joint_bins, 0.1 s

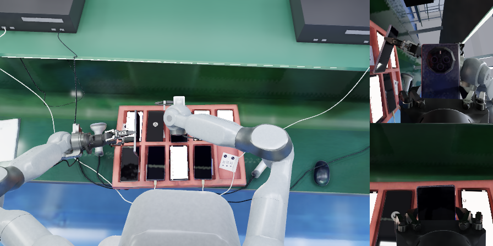R joints 25 75 -84 72 141 -14 50, 659 -3 112, 50 4 -87, 7 -100 0, 78. L joints -11 -35 84 -68 -122 34 70, 493 151 251, 18 -98 4, -16 1 99, 78. Camera -6 -39 1314, 47 0 -88, 4 -100 1

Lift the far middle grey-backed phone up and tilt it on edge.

128 128 128 128 128 128 128 104 128 128 128 128 128 128 128 105
